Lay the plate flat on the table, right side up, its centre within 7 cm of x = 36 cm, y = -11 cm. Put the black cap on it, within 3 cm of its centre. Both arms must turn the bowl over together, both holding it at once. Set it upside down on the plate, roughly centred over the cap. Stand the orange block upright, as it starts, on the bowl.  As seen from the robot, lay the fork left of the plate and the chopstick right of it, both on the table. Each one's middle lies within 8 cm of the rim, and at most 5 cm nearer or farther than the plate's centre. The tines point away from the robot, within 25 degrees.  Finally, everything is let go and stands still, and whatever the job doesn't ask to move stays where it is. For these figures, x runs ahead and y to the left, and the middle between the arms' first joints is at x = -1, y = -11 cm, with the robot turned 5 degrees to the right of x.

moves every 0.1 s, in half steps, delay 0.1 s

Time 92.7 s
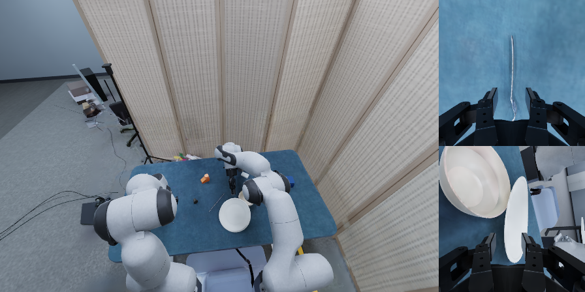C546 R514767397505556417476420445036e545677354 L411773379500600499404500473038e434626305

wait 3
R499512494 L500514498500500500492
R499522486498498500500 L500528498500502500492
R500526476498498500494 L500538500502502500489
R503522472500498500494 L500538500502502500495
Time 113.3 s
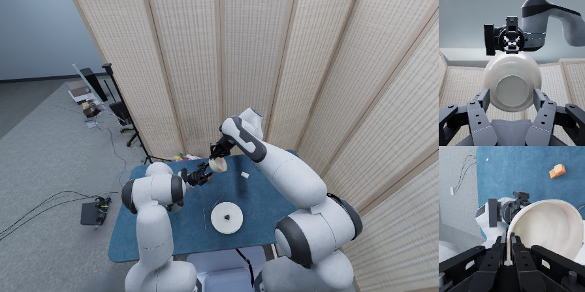C546 R483679401439579493578562509004e556622290 L482696400575435507510501400059e434643332

L510492501
L506496499
L502496500
L500498498500500498460
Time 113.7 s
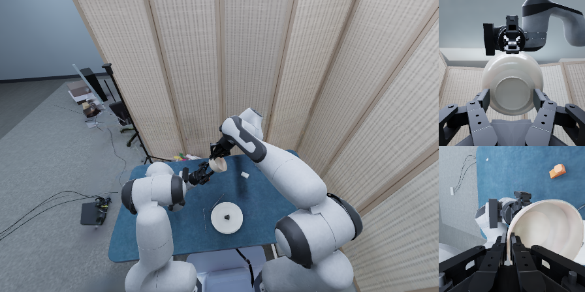C546 R483679401439579493578562509004e556622290 L483695401575435507510501400059e435642331

L500498498500500498460
L500498498500500500460
R498504498 L502496498500500500460
R498504498 L502496498500500500460
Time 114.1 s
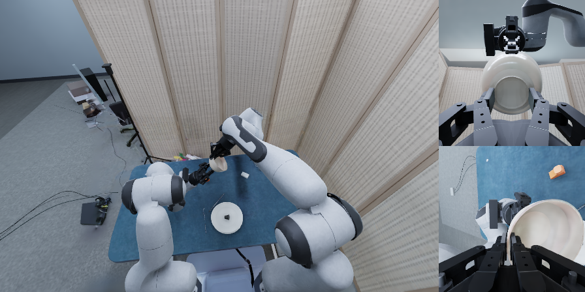C546 R483678401439579493578562509004e557622290 L483695401575434507510501400045e435643331

R498504498 L502496498500500500460
R500502498499500508496 L500494500499500508460
R504500498499500516496 L498492500499500516490
R508498499495500528496 L496490498497502528490
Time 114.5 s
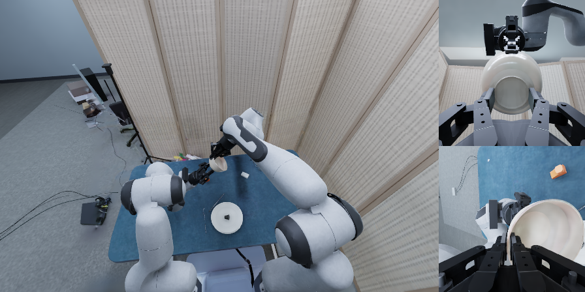C546 R484678401436577493576564508004e557622290 L483695401577437508510500401045e435641329

R510496497495500534496 L494488497497502532490
R510498497497500538496 L494488497497500536490
R512498497497500538496 L494488495497500538490
R510500497497500538496 L494488495495500538490
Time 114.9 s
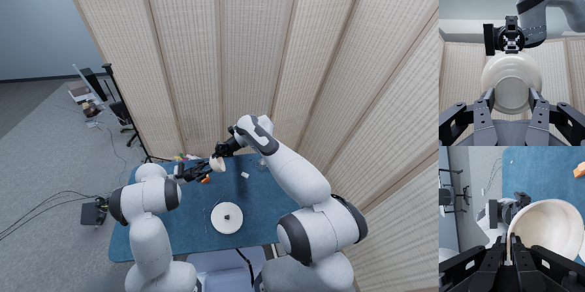C546 R486677402419558491558581506004e559622291 L481693401591458509510501400045e434633318

R510502499496498540496 L496488498495500538490
R510504501496498540496 L498488500495500536490
R510504499497500538496 L500488500495502536490
R508504499497500538496 L500486498497502536490
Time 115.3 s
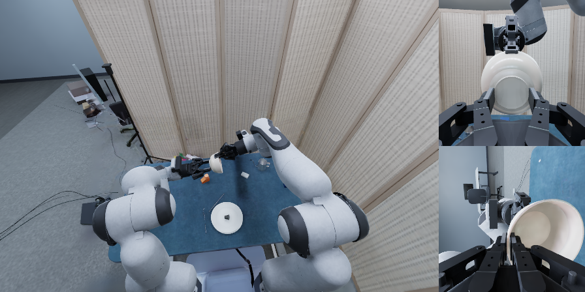C546 R490677402405529490529596502004e561623295 L479691400599489510510500400045e433625301

R506504499497500538496 L500486498497502538490
R506508499496498540496 L502488500495500538490
R508508499499500538496 L504488500495502538490
R506508499499500538496 L506490501495502538490
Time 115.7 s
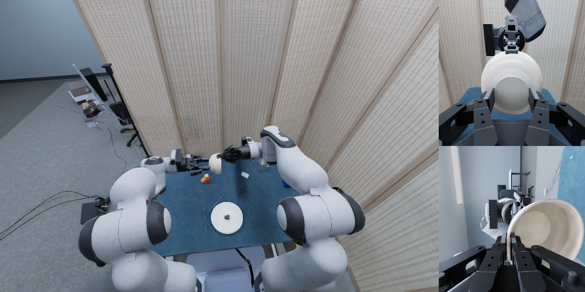C546 R492678402401505489505600500004e562624301 L478689400598515510510500400045e433622290

R506508499497500538496 L506488501495500536490
R504510500497498538496 L508490501495500538490
R504510500499500538496 L508492501495500538490
R502512500499500538496 L510492503495502538490
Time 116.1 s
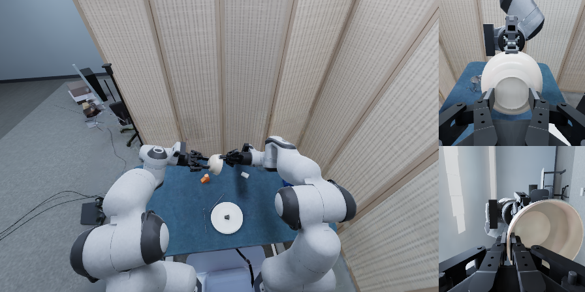C546 R495680402404473490473596496004e564629313 L478686400589545509510500400045e434621281

R500512498497500538496 L510492501495502536490
R500512500497500538496 L510494501495500536490
R498510500499500534496 L510494501495500534490
R496506500500500522496 L510496503496500522490
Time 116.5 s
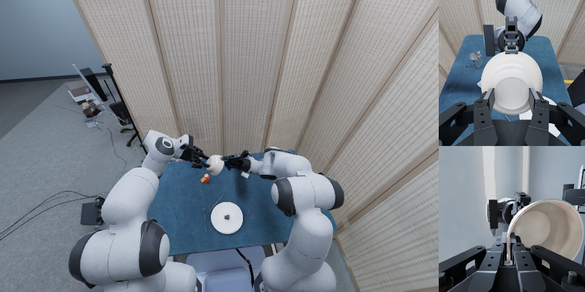C546 R496683402414450491450586494004e564634323 L478685400575565507510499400045e435621278

R494504501500500520496 L510498503496500520490
R494506499500500524496 L510498503496500524490
R496506500500500522496 L512500503496500522490
R496506502501500516496 L512502503497500516490
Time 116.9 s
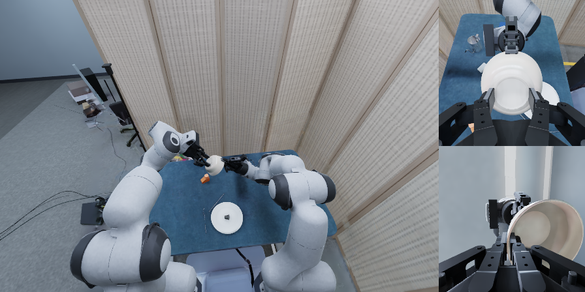C546 R497685402424435492436576492004e565640330 L479683400563578506510499401045e436621277

R492502501501500512496 L510502503497500514490
R492500499501500510496 L510500503497500512490
R494500499 L510506503
R492496501 L508506505
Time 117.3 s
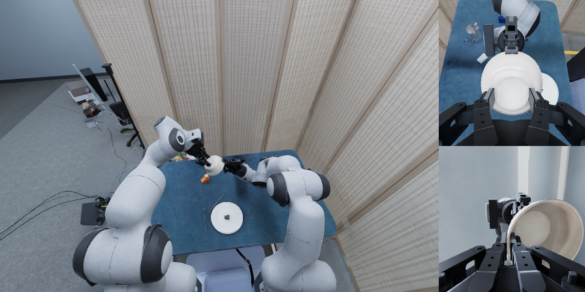C546 R497686402430428493429570491004e565644335 L479683400555583505510499401045e437621277

R492496499 L508504503
R492498499 L508506503
R492498499 L508506503
R492498499 L508506503
R492498499 L508506503
R492498499 L508506503
R492498499 L508506503
R492498499 L508506503
R492498499 L508506503
R492498499 L508506503
R492498499502500498522 L508506503
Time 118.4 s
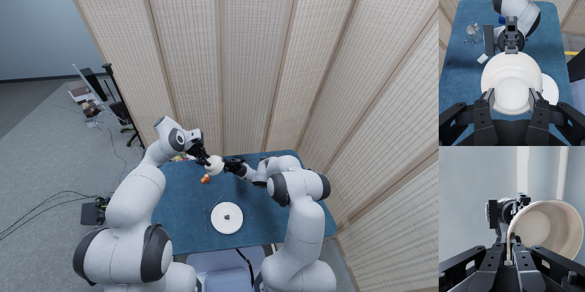C546 R497686402430429493429570491004e565644335 L479683400555583505510499401045e437621277

R492498499502500498522 L508506503
R494500499502502500519 L508506503
R506500501500502500511
R528516505 L494500499
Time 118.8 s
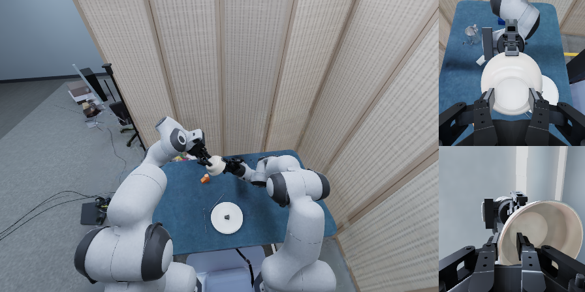C546 R495686402429430492430571492026e565645335 L481683400556583505510499401045e437621278

R540530506 L494502497
R552544505 L503520490498496504490
R554546505502500498500 L510540481497490508490
R556534501503500486500 L518556474497486512490
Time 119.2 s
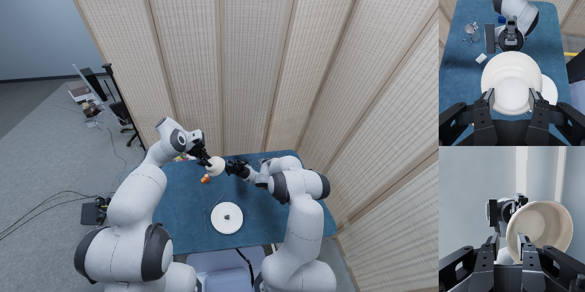C546 R503693403429430493430571492026e567647337 L480686399555584504512497401045e437621277

R558520499504498478500 L519556472495484514490
R563508496505498470509 L516556473495482514490
R563504494505500464509 L514556475495482512490
R563504494506500460510 L516558473495484512490
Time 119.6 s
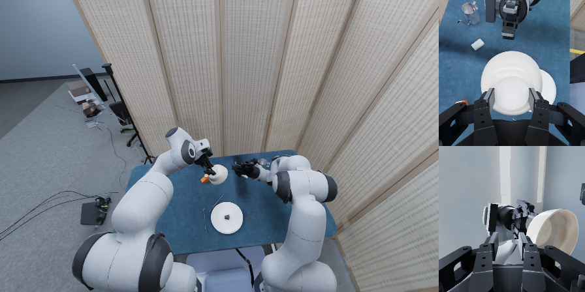C546 R515698403418444491444583494032e572645335 L484698394546588507525494403045e438621273

R563502492503500462500 L516556473495484514490
R561506493503500464508 L516556475497482514490
R561508493503500464505 L516556473497484514490
R563506494503498462508 L515556471495484512490
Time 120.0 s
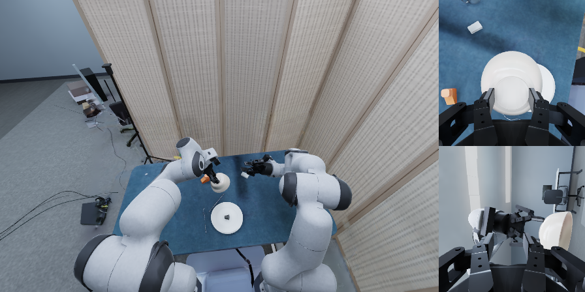C546 R530700402404473490473596497044e574637325 L488711387536593508538493408045e440621270

R565504494503498462505 L516554475495484512490
R563506494505498462509 L516556475495484514490
R563508494505500462505 L516558475495482514490
R563506494503500462508 L516558477495482512490
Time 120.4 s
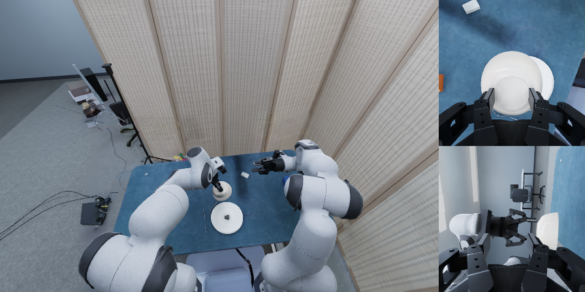C546 R542701401401498489498600500052e575633318 L492721382528596507549493413045e442621270

R565504492503500462505 L514558477495484512490
R565506494503498462508 L514558475495484514490
R563506494503500462505 L516556477497484514490
R563506494503500464508 L516556477497484514490
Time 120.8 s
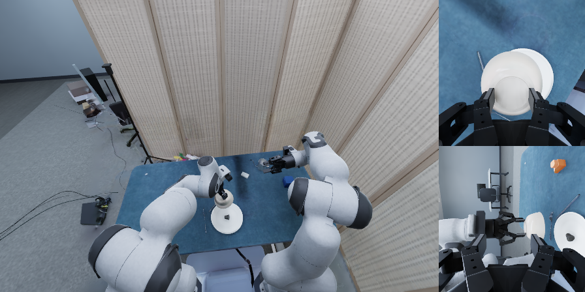C546 R556702400404527490527596503062e575629312 L495734376518598506560494420045e445621273

R565506492503500464505 L516558477495484512490
R565506494503500462510 L516558477495484512490
R565506494503500462505 L516556477495484514490
R563504492503500462508 L514556477495484514490
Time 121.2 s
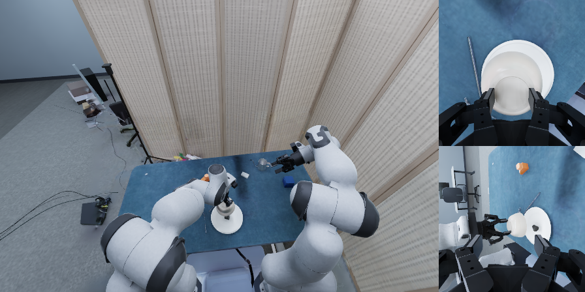C546 R570704399416553491553585506071e574627306 L499746371509600503569496428045e447621280

R565508492501500462500 L516558481495486510490
R563508494501500462507 L511562487497490508490
R561506493503498464505 L509564491499492506490
R551504495503500470506 L505560494500494504490
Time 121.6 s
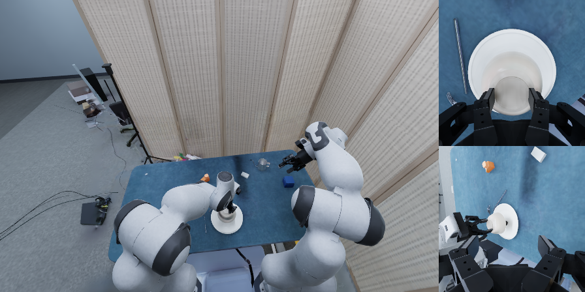C546 R584705398434575493575566508081e573625301 L501758366502600500576499435045e449623290

R541504494502500478500 L502558498
R518504496501500490500 L500542502
R504502496 L500528502
L500512502
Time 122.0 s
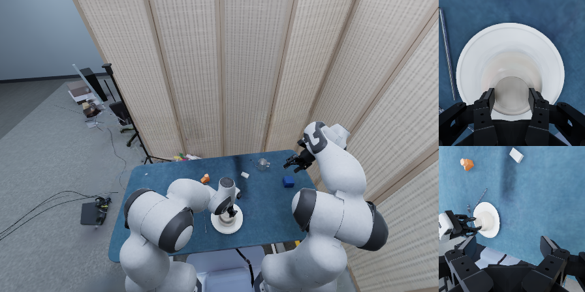C546 R590706397445583494583556509085e572624298 L502769366501600499577499436045e450625301

L500508500
L502506500500500500522
L500504500500500500522
L502504502500500500522
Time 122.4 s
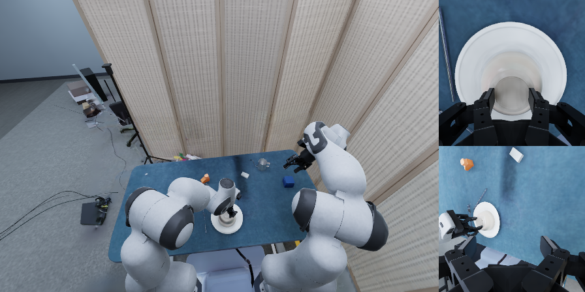C546 R590706397445583494583556509085e572624298 L502770366500600499577499437048e450626302

L500504500500500500516
L502480500500500500508
L500456502
L494450518500500500495
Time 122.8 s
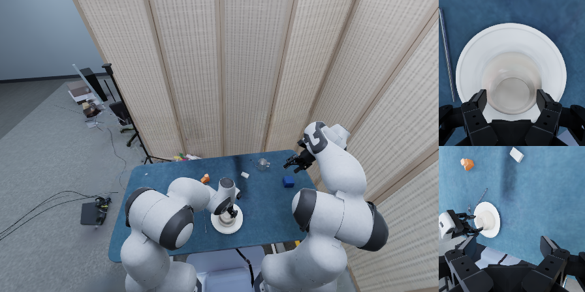C546 R590706397445583494582556509085e572624298 L502768366500600500577499437067e450626301

L487462533500500500495
L481496553498500500487
L481514559498500500491
L484522561500502500485
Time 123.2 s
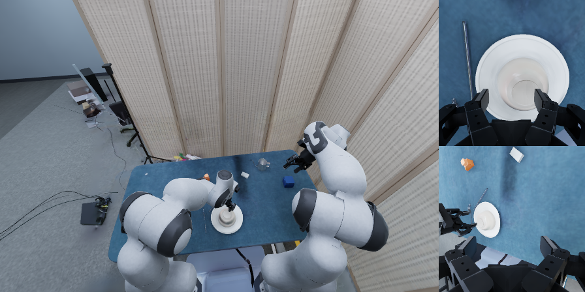C546 R590706397445583494582556509085e572624298 L498762376500600500578499437054e448625300

L484518561500502500492
L482516561500500502487
L481520559500500502493
L491516535
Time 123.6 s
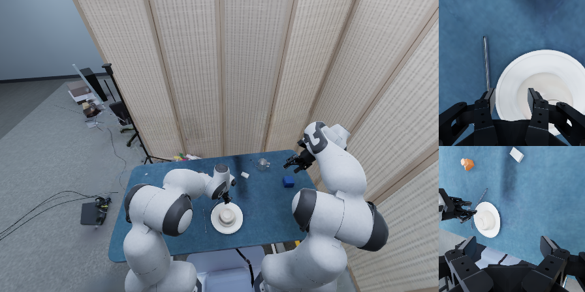C546 R590706397445583494582556509085e572624298 L495766387500600500577500437042e447629310

L494516526
L494516526
L491522533
L494520524
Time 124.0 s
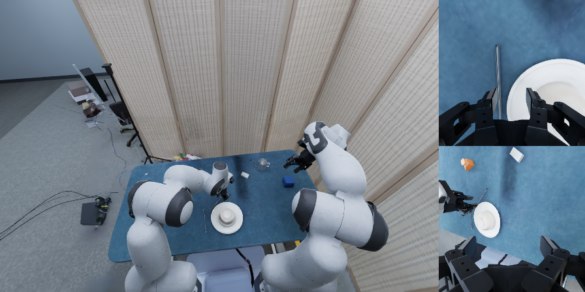C546 R590706397444583494582556509085e572624298 L493769393500600500577500437040e446632316

L499512514
L497508512
L497512512
L497516512
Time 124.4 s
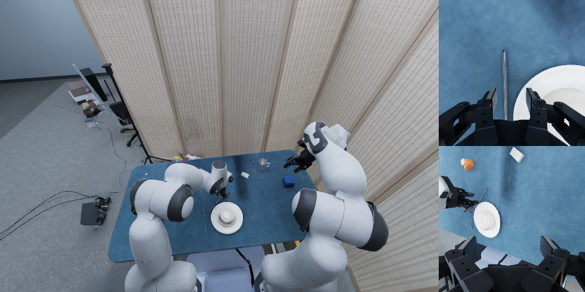C546 R590706397444583494582556509085e572624298 L492772397500600500577500437040e446634320

L499512510
L499510512
L499510510
L499508506
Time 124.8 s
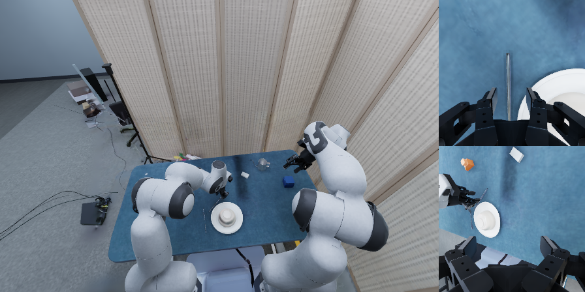C546 R590706397444583494582556509085e572624298 L491774399500600500577500437040e446635322

L500504502
hold
hold
L500514502500500500491
L500526502500500500491
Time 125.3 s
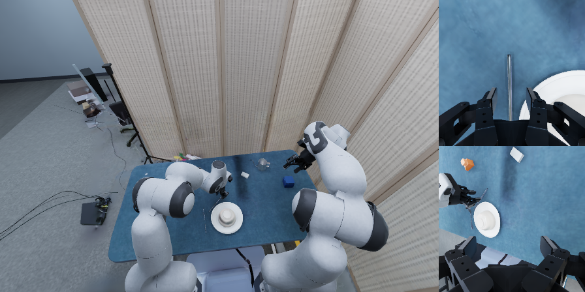C546 R590706397444583494582556509085e572624298 L491775399500600500577500436038e446636323

L500536504500498498488
L499536506500498498494
L500528504
L502524502
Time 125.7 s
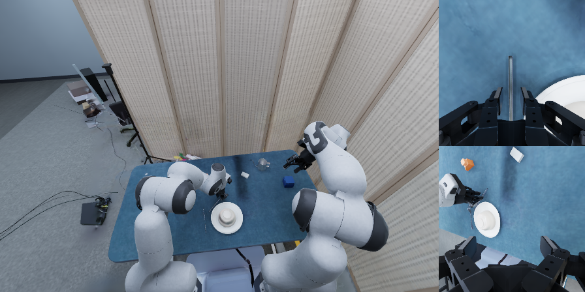C546 R590706397444583494582556509085e572624298 L491781399501600500578499437025e446639327

L502514500
L500508502
L500504502500500500475
L502504502500500500475
